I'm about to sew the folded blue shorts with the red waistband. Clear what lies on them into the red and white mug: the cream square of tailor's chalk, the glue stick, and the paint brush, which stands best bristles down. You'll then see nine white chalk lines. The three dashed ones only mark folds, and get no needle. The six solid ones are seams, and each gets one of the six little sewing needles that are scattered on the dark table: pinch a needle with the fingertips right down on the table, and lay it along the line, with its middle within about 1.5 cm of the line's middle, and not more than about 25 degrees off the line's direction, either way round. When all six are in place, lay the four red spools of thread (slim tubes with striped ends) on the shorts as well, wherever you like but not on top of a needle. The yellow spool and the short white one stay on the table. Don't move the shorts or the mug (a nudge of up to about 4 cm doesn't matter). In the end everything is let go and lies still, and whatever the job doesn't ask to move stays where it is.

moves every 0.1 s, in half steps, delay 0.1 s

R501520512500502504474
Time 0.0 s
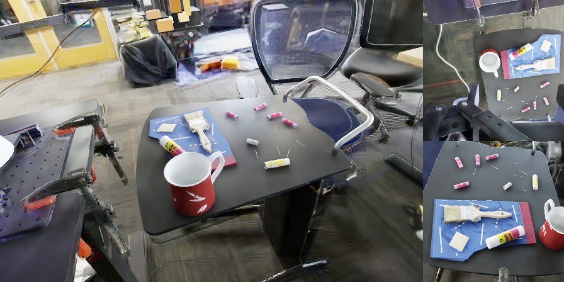C538 R457464334498600504486496599088e341413319

R502540523500504509474
R503584550502508519477
R509620575504512524487
R513650594504514530500
R515666602504516535500
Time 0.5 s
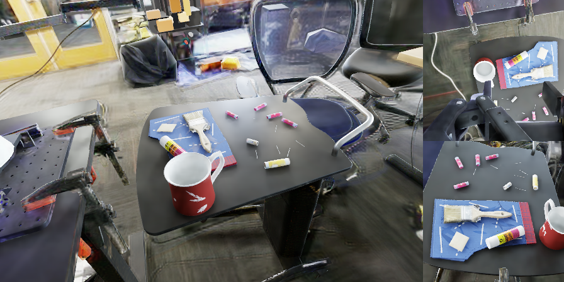C538 R456476340490599505489494599061e345411320

R514670603503516537500
R516670602502518538500
R516668602500518538500
R518668603499518539500
R518670603498518539500
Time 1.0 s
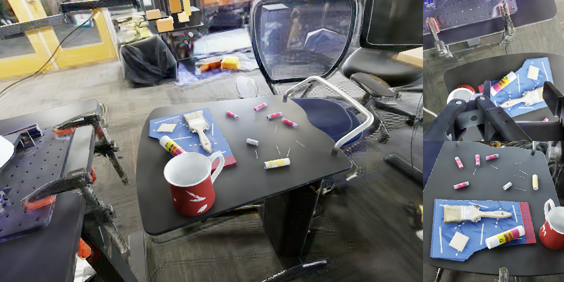C538 R457507358468594509498490600062e368403326

R520670604498516539500
R524668606497516540500
R529668608497516540500
R531672609495516540500
R532674612495516540500
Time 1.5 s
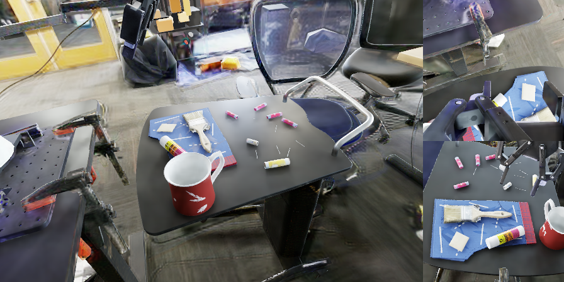C538 R456538376448584512509492599062e403405338

R531680609495514540500
R532682607496514538500
R532686598495512535500
R531686589495512531500
R526670572495510524500
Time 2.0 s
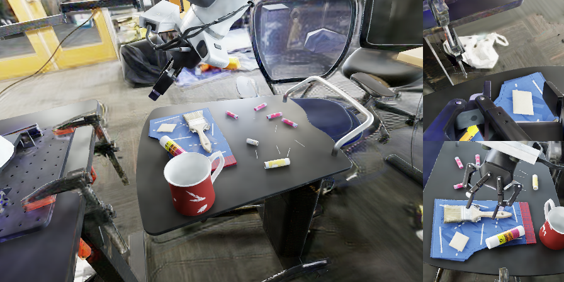C538 R457570392431571513516497599062e435426353

R524650557496508518500
R523614541497506512500
R522582532499506506500
R521544525498506504500
R519518522
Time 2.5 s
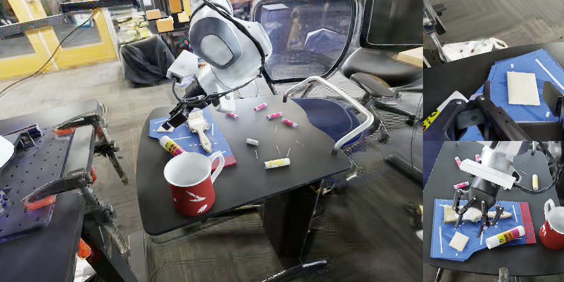C538 R458595398425564513518500598062e450450360

R515502520
R512494517
R508492515
R504494511
R501496507
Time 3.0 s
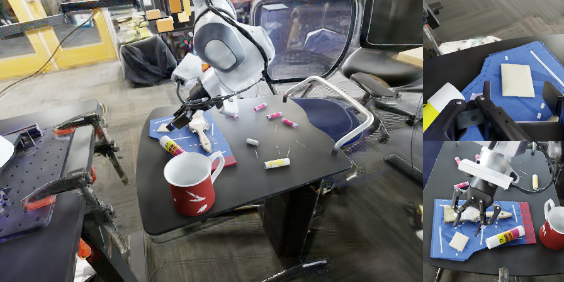C538 R461596400425565514519500598062e452452360

hold
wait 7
R496504500
R492508503
R489510504
R489514506
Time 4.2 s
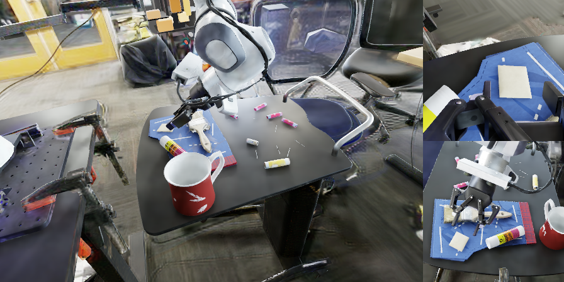C538 R460596401424564515520501598062e452453361

R489516506
R491514505
R493516506
R493518506
R495518506
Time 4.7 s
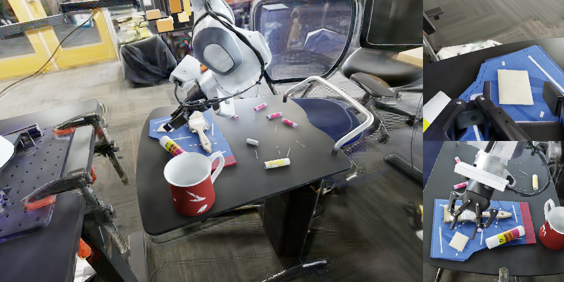C538 R458598402423563514520502598062e452454362

R497520505
R500522504
R501522503
R504522502
R505520503
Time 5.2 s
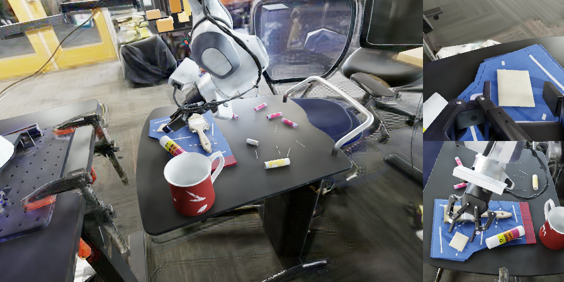C538 R457600402423562514520502598062e452456362

R505520503
R505520503
R505520503
R505520503
R505522503503498495500
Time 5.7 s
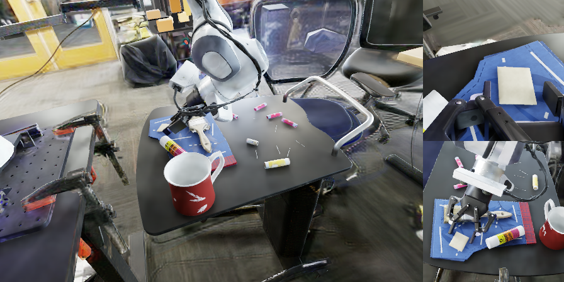C538 R457602402423562514520502598062e452457362

R500500500500500500500
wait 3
R500500500500500500460
R500498500500500500460
R500500500500500500460
R497502497500500500460
R498504495498500499460
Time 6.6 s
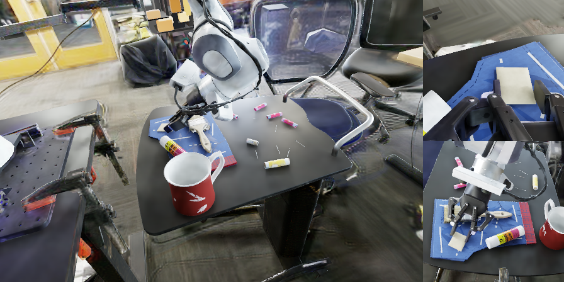C538 R457601403423562515520502598041e452457362

R498504495500500500460
R498504495500500500460
R498504495
R499482493
R499462493
R505418476486510491490
R510374460472520485490
R523354431452540471490
